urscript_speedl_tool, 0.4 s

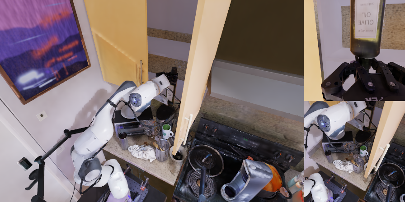R 129 485 800, 60 9 79, -80 1 60, 29. Camera 1354, 0 66 75, 100 0 0

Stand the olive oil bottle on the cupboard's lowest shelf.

speedl(in_tool([-0.003, 0.000, 0.139, -0.01, -0.01, 0.00]), a=5)
rq_move(254)
